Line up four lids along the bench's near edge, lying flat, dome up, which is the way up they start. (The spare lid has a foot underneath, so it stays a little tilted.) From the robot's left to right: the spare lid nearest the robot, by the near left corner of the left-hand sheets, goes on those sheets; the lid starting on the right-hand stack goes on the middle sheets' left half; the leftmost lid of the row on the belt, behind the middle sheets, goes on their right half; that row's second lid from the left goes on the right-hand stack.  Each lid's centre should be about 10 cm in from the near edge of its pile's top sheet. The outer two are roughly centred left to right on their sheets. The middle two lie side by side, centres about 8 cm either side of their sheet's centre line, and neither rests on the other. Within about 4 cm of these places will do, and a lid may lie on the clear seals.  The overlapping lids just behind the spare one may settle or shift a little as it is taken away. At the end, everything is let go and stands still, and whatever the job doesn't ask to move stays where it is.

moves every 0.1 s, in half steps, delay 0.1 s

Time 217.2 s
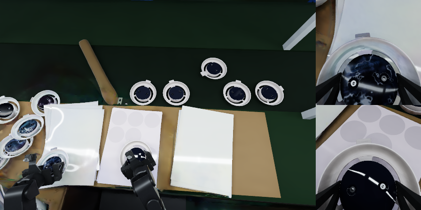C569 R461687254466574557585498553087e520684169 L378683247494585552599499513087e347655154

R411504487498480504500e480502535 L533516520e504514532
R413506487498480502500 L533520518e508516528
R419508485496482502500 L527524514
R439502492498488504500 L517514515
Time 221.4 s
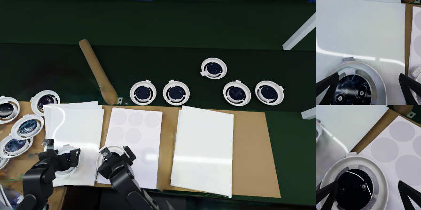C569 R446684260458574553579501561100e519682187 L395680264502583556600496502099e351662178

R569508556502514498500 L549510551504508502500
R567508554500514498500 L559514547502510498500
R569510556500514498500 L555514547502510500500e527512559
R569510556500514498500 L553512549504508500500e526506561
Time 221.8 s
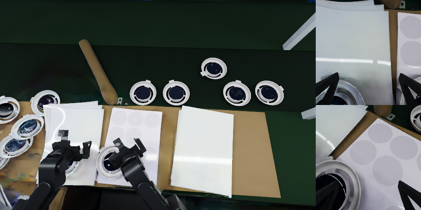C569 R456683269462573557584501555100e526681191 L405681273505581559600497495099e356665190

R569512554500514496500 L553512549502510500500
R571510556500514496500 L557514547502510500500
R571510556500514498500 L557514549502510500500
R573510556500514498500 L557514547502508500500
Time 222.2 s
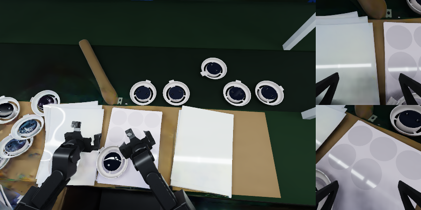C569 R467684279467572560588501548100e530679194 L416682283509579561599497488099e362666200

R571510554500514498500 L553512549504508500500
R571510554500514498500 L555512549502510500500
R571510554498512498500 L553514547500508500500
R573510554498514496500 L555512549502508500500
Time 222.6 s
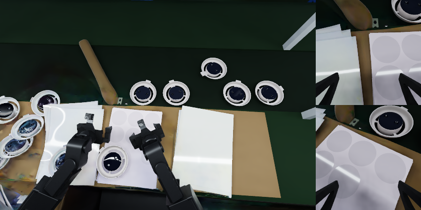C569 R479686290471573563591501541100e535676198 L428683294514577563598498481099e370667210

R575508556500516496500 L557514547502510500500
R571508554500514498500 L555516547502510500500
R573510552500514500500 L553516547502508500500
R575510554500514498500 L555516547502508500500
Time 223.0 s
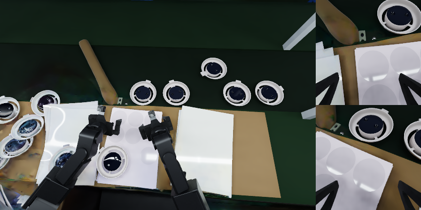C569 R490686300477572566594501533100e538674203 L439684304518574565597499474099e378666219

R573510552498514498500 L557516547500510500500
R573508554498514498500 L555514547500510500500
R575508554500514498500 L553514549502508500500
R575510550498514498500 L553516547502508500500
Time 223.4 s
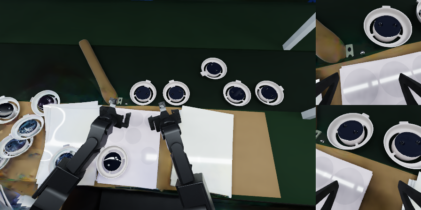C569 R501687310482572567597500526100e541670208 L450685314523572566594500467099e386664227

R575510550498514500500 L555518545500510500500
R575508552500514500500 L555518547500508500500
R577508550498516498500 L551516547500508500500
R565516548498514498500 L547522543500508500500
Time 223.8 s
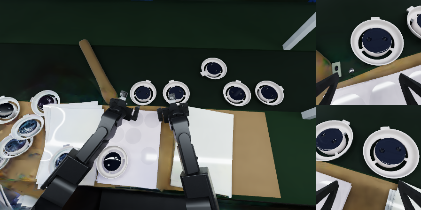C569 R510688318486572569598500520100e542667213 L460687322528570565592500461099e393661234

R549518545498510500500 L534526540
R538522538496508500500 L524530533496502502500
R532520530498508500500 L521526525
R523514521 L515518515498502500500
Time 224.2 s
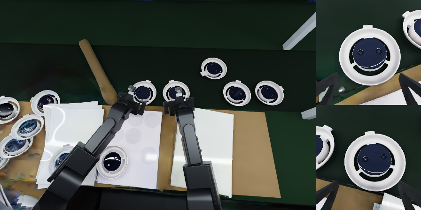C569 R517690326490571569599499515100e543664218 L465690329529570565591501459099e400658239

R515514515 L511516511
R509512516 L509518510
R503510516 L509516512
R499510514 L511512509
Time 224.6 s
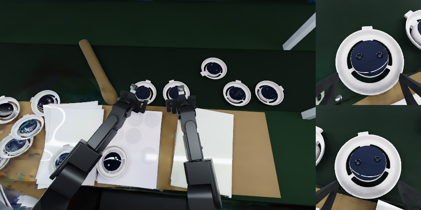C569 R519693329491572569599499513100e543662220 L467692332530570565591501458099e402656241

R495510514 L511512509
R497512514 L509514510
R497512514 L510514507
R496508508 L508510504
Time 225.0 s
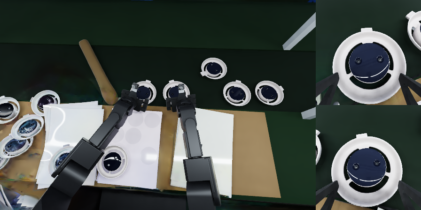C569 R519694332491571569599500513100e542661222 L468694334530570565591501458099e404655243

R496504502 L506506500
R496502500 L506502498
R496502500 L506500498
R496502500 L506500498
R496502500 L504500498
R496502500
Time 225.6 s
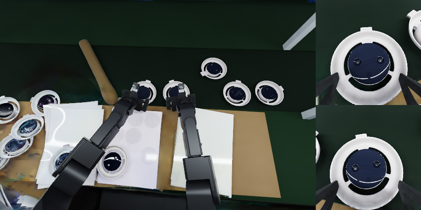C569 R519695332491572569599500513100e542661223 L468695334530570565591500458099e405654243

hold
hold
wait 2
R497508514 L507508510
R494516526 L511518521
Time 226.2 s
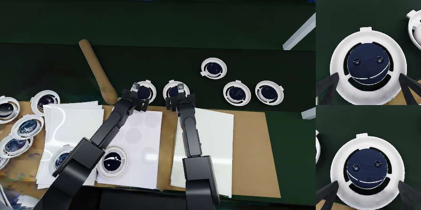C569 R519695333491571570599500513100e541660224 L469695335531570565590500457099e406654244

R493514520 L505516518
R493516514 L499516516498496502500
R497520514 L497518516
R497520516 L501520516
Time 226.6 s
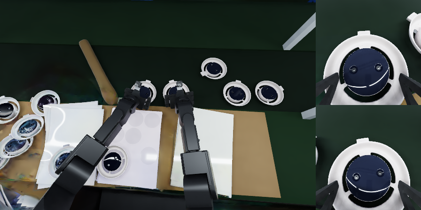C569 R517698338491571570599500513100e539657228 L471698338530570565591500458099e410651246

R497512512 L501510512
R498510508 L497510510
R500512508 L495510510
R501514510 L499510512
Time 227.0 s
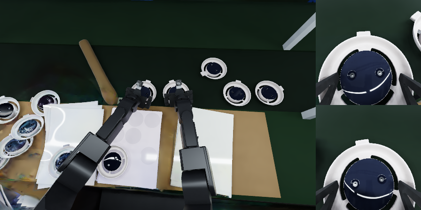C569 R517700340491571569599500513100e537655231 L472700340530570565591500458099e413649248

R499512512 L501508512
R499512510 L501508512
R498508504 L496508506
R500506500 L494506502
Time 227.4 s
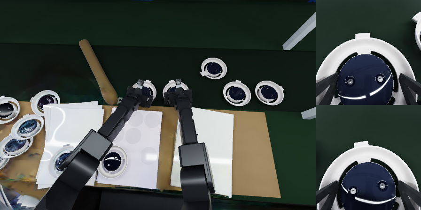C569 R517701342491572569599500513100e536654233 L473700342530570565591500458099e415647249

L494506500
L494506500
L494504500
L494504500
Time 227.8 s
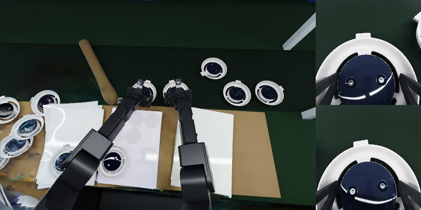C569 R517701342491572569599500513100e536653233 L473700342530570565591500458099e415647249

L496502500
L496504500
L496504500
L496504500
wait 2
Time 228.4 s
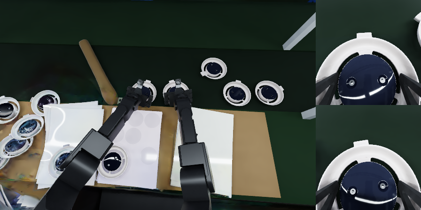C569 R517701342491572569599500513100e536653233 L472701342530570565591500458099e415646249

R500500500500500500494 L498500500500500500494
R500500500500500500494 L500500500500500500494
R500498500500500500489 L500502500500500500489
R500500500500500500489 L500500500500500500489
R500498500502500500489 L500498500500500500489
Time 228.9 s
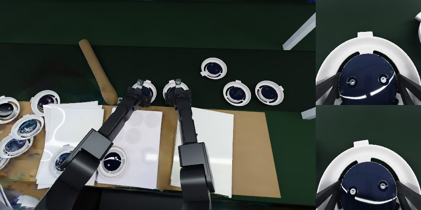C569 R517701342491572569599500513087e536653233 L472701342529570565591500458088e415646249

R500500500500500500489 L502498500500500500489
R500500500500500500494 L502498500500500500494
R500500500500500500494 L502498500502500500494
R500476500500500500494 L498476500500500500494
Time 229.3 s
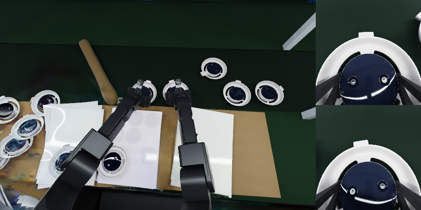C569 R516701341491572568599500513087e536653233 L472701341529571564591500458087e415647249

R500454500500500500504 L496454500500500500504
R502428502 L492422506506500498500
R504410504506500502500 L479412509506500500500
R512436505506500502500 L478442507506500498500
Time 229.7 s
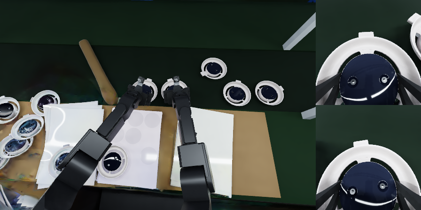C569 R513691341490574567599499515087e537653233 L472690341529572563591501458087e413647249

R518470505506502502500 L486474507506498498500
R520496501 L490494505
R518502497 L490500503
R518500497 L492500502
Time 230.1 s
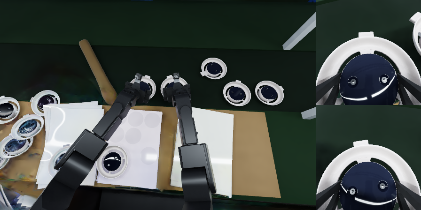C569 R514688342490572568599499515087e538653233 L472687342529571564591501458087e410647249

R518500499 L492500502
R516498499 L492500502
R508498500 L492500500
L492502500
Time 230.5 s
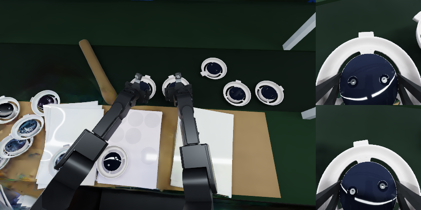C569 R516688342491572569599499514087e538653233 L471687342529571564591500458087e410647249

L494502502
hold
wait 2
R507498478 L503498478500504500500
R513498455500502500500 L507496453500508500500
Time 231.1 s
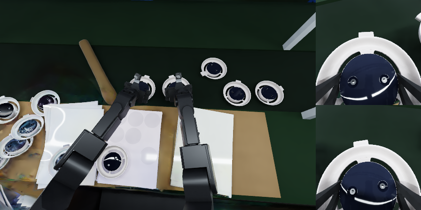C569 R516687341490572569599500514087e539655230 L471687341529571564591501458087e408649247

R524500436 L510498433502512498500
R526496430502502500500 L514498425502514498500
R521486445 L516490437504512500500
R517482447506502500500 L520488435504514500500
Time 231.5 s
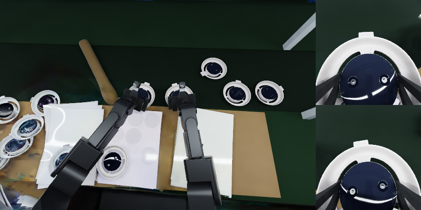C569 R521689326492573568599500512087e544663218 L471687327534571562588500452087e402656240

R519484441 L522488429504514500500
R520484437 L518492425502514500500
R524492432502502500500 L517498421500514498500
R524492432 L520494423502514498500
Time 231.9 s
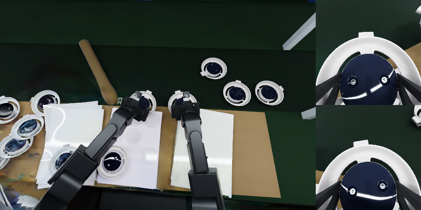C569 R524688315493573568599500510087e548667207 L473687316538571560585500447087e398661235

R520490435 L520494423502514500500
R522490435502502498500 L519496421502516500500
R524492432 L517496419502516500500
R520492435 L513500421502514500500
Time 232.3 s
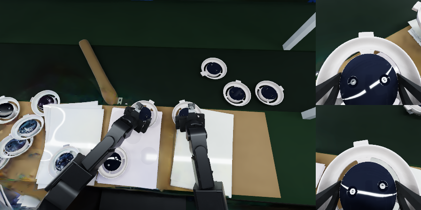C569 R529688300494572569600500509087e553670193 L475686300543570557579501439087e393666227

R522494433502502500500 L517500421500514498500
R524494430e512508429 L517500419500514498500
R522496433502502498500 L515498421500514500500
R522496433 L515500419500514500500
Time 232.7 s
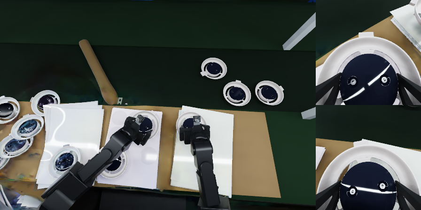C569 R533688286495572569600501507087e556671179 L477687287547570553575500433087e390670220

R522496433502502498500 L517500419502514500500e491522456
R524494432 L517500419500514498500e493522456
R524496432500502500500 L517502415498514496500
R524496430 L515498419500514498500
